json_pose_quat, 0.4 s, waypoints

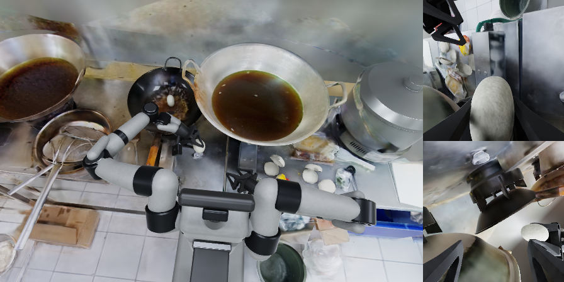R 261 -70 187, 62 71 -32, -57 70 44, 64. L 343 90 252, -21 -67 -71, 7 71 -70, 34. Camera -177 2 1185, 51 3 -86, 9 -100 1
{"right": {"position": [0.261, -0.070, 0.187], "rotation": [0.457, -0.149, 0.799, 0.360], "gripper": 0.064}, "left": {"position": [0.343, 0.090, 0.252], "rotation": [0.082, -0.073, -0.922, 0.372], "gripper": 0.034}}

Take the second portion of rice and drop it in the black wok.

{"right": {"position": [0.259, -0.121, 0.171], "rotation": [0.469, -0.093, 0.824, 0.305], "gripper": 0.050}, "left": {"position": [0.382, 0.126, 0.274], "rotation": [0.016, -0.057, -0.940, 0.335], "gripper": 0.033}}
